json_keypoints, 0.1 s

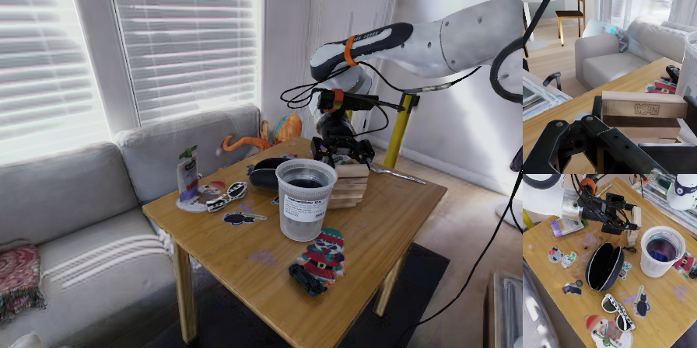R 480 29 103, -59 78 -23, 79 61 7, 76. Camera 331 598 418, 48 -71 -51, -82 -57 1
{"arm": {"points": [550.8, -64.6, 131.2, 442.8, -0.8, 100.1, 518.1, 58.0, 106.6]}}

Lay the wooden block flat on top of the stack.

{"arm": {"points": [550.9, -64.6, 131.1, 456.8, 10.0, 101.1, 504.4, 47.1, 105.2]}}
